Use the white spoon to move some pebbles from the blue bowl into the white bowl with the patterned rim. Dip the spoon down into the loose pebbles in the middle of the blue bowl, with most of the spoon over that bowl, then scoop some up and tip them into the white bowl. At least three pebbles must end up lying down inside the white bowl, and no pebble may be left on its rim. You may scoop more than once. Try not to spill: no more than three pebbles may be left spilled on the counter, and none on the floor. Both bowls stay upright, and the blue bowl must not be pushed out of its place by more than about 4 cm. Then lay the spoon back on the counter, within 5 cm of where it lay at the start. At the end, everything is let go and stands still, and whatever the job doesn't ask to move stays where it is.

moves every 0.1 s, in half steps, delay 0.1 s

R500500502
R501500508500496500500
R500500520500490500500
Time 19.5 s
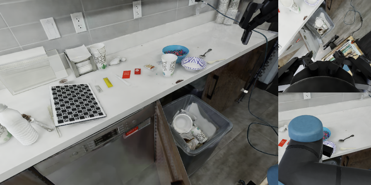C541 R587547352499600497599500483085

R500502534500484500500
R502504550500478502500
R502506564500472502500
R503508580500464502500
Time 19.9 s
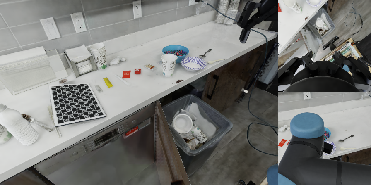C541 R587547355499600498599501489085

R505510594498458502500
R508514606498452502500
R510518620498446504500
R513524629500442504500
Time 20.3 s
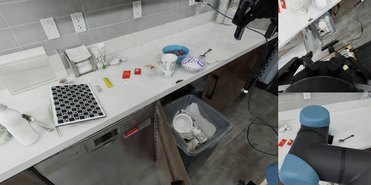C541 R587548366499600497600501506085

R517530641500438504500
R522536649500434504500
R524542656500430504500
R529550662501428506500
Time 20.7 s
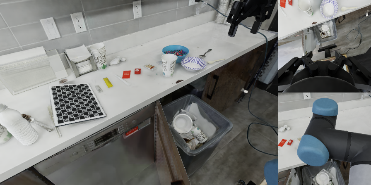C541 R589551382498600497595503531085

R534558667501424506500
R540566670501422506500
R546574672501420506500
R551582673503420506500
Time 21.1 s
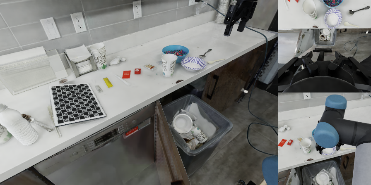C541 R593557402497600497580505559085

R554590671503420506500
R558598668503420506500
R564604664503420506500
R567610657503420506500
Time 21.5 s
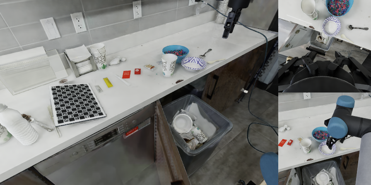C541 R599567423496600497556505583085

R568614651503422506500
R571618643505424505500
R572620634505426505500
R571622627505428505500
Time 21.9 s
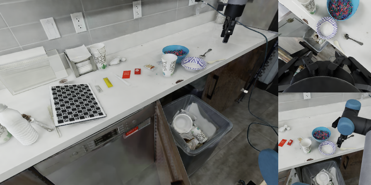C541 R607580441495600497526505596085

R570620617505432505500
R569618607503434506500
R566614597502440504500
R563610587502444504500
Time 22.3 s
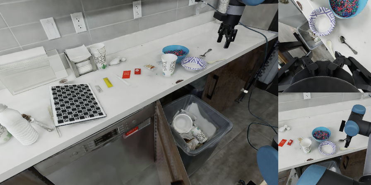C541 R615594456493600497497503600085

R559602576502450504500
R554594566502454504500
R547584555502460504500
R539572544502466504500
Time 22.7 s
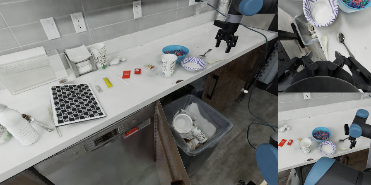C541 R622606465493600497475501597085

R532558534502474502500
R523544523500482502500
R516530514500490502500
R511520507
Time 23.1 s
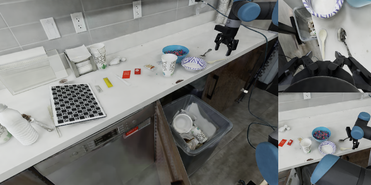C541 R626613470492600497463500593085

R506512503
R504508502
R504508500
R502506500
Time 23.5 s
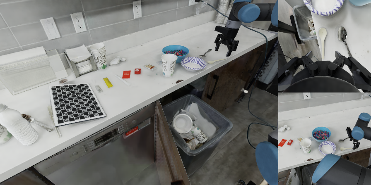C541 R626614471492600497462500592085

R502506500
R502504500
hold
hold
hold
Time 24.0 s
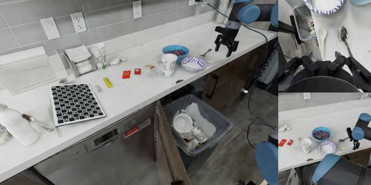C541 R627615471492600497462500592085

hold
hold
R504504500500500498460
R508508499500500498460
R510512499500500500460
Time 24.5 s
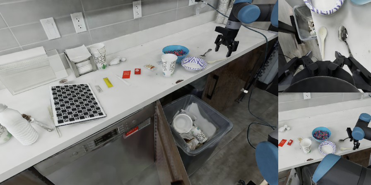C541 R627615471492600497462500592085

R512516501
R512518499500500500460
R510518499500500500475
R510518499500500500485
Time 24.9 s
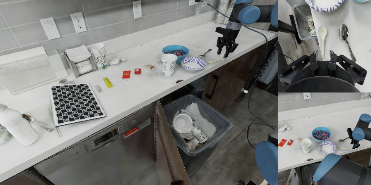C541 R628616471492600497462500592045

R508518499500500500485
R506518497
R504518498
R502516498
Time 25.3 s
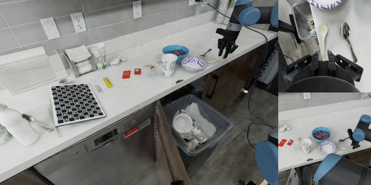C541 R629618471492600497462500592030

R502516498
R502514498
R502512498
R502512498
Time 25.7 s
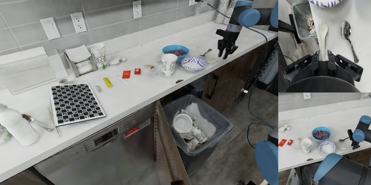C541 R629619471492600497462500592030

R500512498
R500512498
R500512498
R500512498
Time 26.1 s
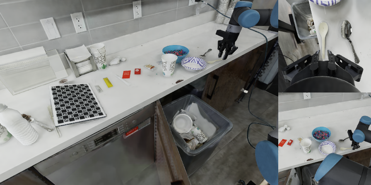C541 R630620471492600497462500592030

R500512498
R500512498
R500512498
R500512498
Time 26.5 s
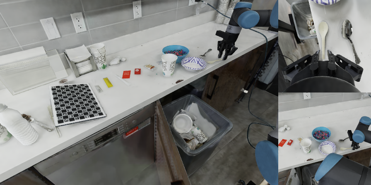C541 R630621471492600497462500592030

R500510498
R500508496
R500506496
R500506496
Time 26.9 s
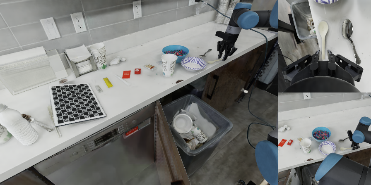C541 R630622471492600497462500592030

R500504498
hold
hold
hold
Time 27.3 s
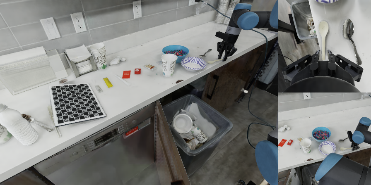C541 R630622471492600497462500592030

hold
R502500500500500500470
R502500500500500500470
R502500500500500500470
hold
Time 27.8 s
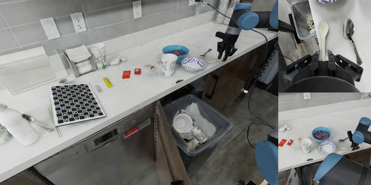C541 R630622471492600497462500592022

R500500500500500500485
R500498500500500500490
R500498500500500500490
R500498500500500500490
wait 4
R500486500
R500474500
R500472500
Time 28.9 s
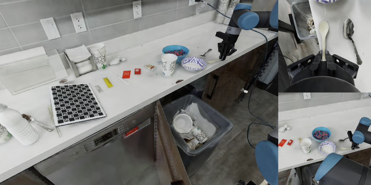C541 R630622470492600497462500592011

R500462500
R500454502
R500458502
R500454504
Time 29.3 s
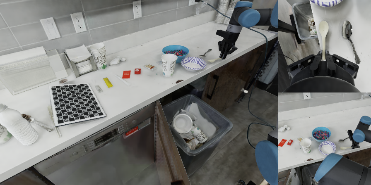C541 R630619470492600496462501592011

R500452504
R500456504
R500466502
R500474502
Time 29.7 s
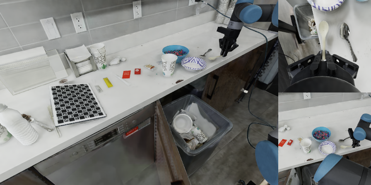C541 R630615470492600496462501592011

R500482502
R500486502
R500488504
R500490504
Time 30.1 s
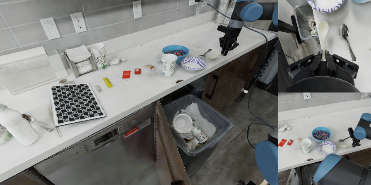C541 R630614470492600496462501592011

R500490504
R500492502
R500496502
hold
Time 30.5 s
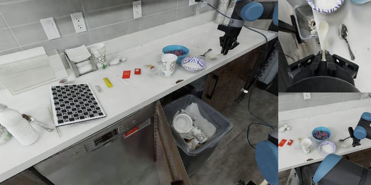C541 R630612470492600497462500592011

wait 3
R495498505500500498490
R478488521499500492490
R453474544500500482490
R419458568503498471490
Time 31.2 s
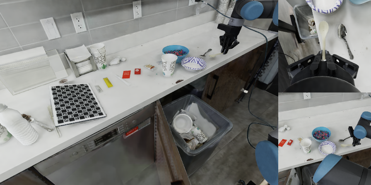C541 R629611472493600497462500593011

R385442586505498461490
R352426596509498455490
R326414597514498450490
R307406587518498450490
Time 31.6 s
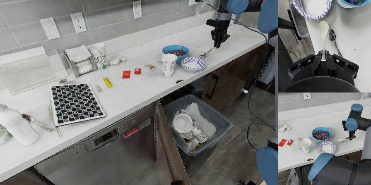C541 R618603481508600500462503592011

R301406572523498453490
R307410553523500457490
R329424534522500465490
R367444520519500474490
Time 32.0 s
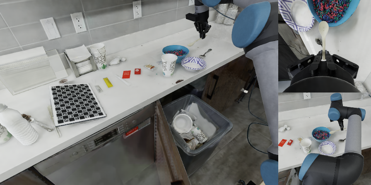C541 R595591491527596509462502592011

R410468509512500482490
R446488502507500489490
R470500502
R484508500
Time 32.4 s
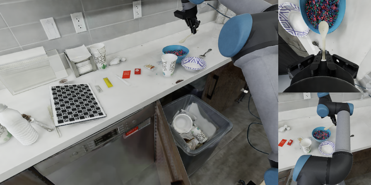C541 R583584493535592515462499593011

R490512499
R492512499
R494512499
R496510498
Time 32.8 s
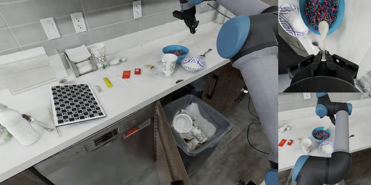C541 R582584493536592515462499593011

R498506500
hold
hold
hold
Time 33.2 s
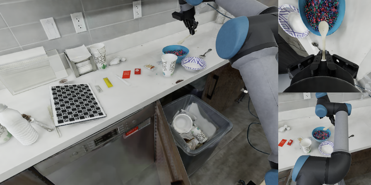C541 R581585493537592515462500593011

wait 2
R500508498505500489490
R498520496510500479490
R497518494510500479490
R495522493513500474490
R493524491513500470490
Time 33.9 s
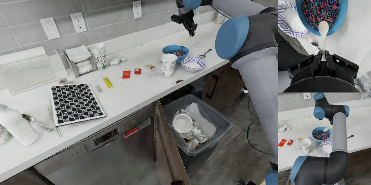C541 R581588493542589517462501593011

R491528491513500472490
R491530491513500472490
R491532493512498479490
R491530495510498483490
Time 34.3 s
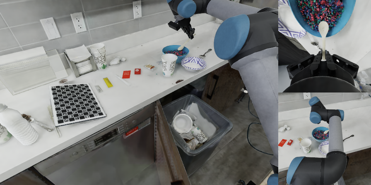C541 R580593492552583521462501593011

R491528495507500487490
R494526497505500489490
R496524496503500494490
R496526496
